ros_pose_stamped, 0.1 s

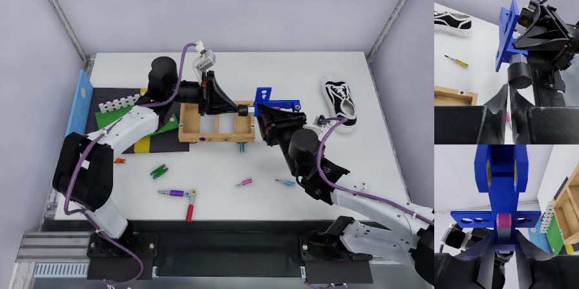R 298 -88 270, 96 25 -9, -11 4 -99, 24. L 312 -11 271, -2 -100 -4, -92 0 40, 3. Camera -181 12 955, 48 2 -88, 1 -100 -2
right_pose: {position: {x: 0.2976, y: -0.0884, z: 0.2702}, orientation: {x: -0.570, y: 0.471, z: -0.395, w: 0.546}}
right_gripper: {position: 0.0239}
left_pose: {position: {x: 0.3123, y: -0.0112, z: 0.2710}, orientation: {x: 0.600, y: -0.401, z: 0.374, w: 0.583}}
left_gripper: {position: 0.0035}

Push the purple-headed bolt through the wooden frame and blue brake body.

right_pose: {position: {x: 0.3012, y: -0.0946, z: 0.2682}, orientation: {x: -0.565, y: 0.481, z: -0.408, w: 0.531}}
right_gripper: {position: 0.0117}
left_pose: {position: {x: 0.2900, y: 0.0280, z: 0.2478}, orientation: {x: 0.626, y: -0.452, z: 0.347, w: 0.532}}
left_gripper: {position: 0.0270}
